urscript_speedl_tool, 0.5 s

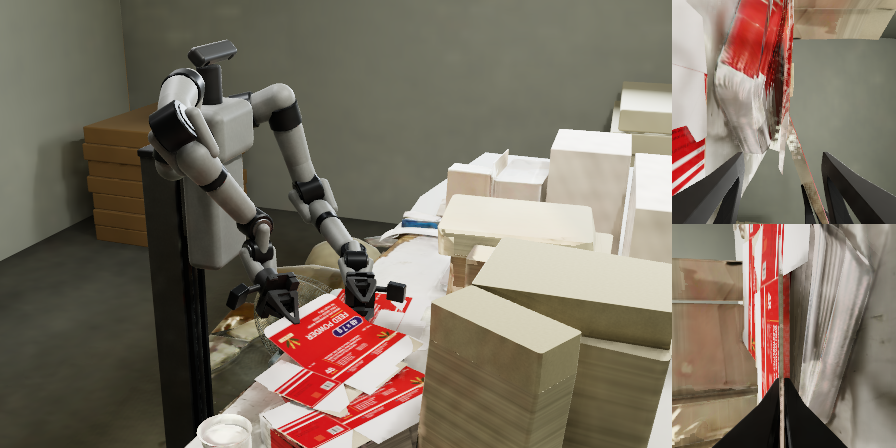R -85 722 1404, 50 36 -79, -32 92 22, 2. L 61 762 1533, 8 4 -100, 5 -100 -3, 49. Camera 841, 0 34 94, 100 0 0

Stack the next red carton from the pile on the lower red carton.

speedl(in_tool([-0.006, 0.005, -0.022, 0.02, -0.07, -0.02]), a=5) # right
rq_move(255) # right
speedl(in_tool([0.000, 0.000, 0.000, 0.00, 0.00, 0.00]), a=5) # left
rq_move(114) # left
